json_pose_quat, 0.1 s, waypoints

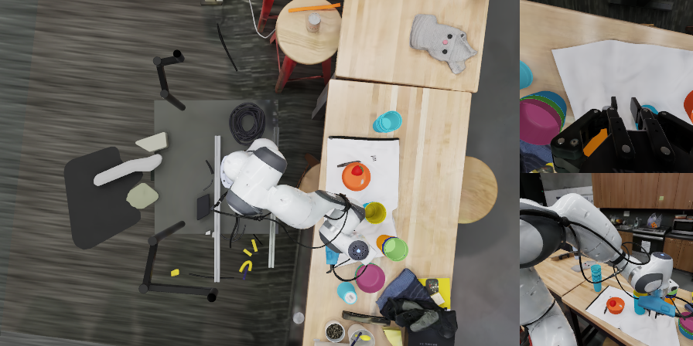R 366 -252 123, 7 1 -100, -5 100 1, 27. Camera 54 -4 2015, -2 0 -100, 100 0 -2
{"arm": {"position": [0.366, -0.252, 0.123], "rotation": [0.034, -0.023, 0.999, 0.005], "gripper": 0.027}}

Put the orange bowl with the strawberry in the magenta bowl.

{"arm": {"position": [0.359, -0.168, 0.120], "rotation": [0.032, 0.140, 0.987, 0.074], "gripper": 0.029}}
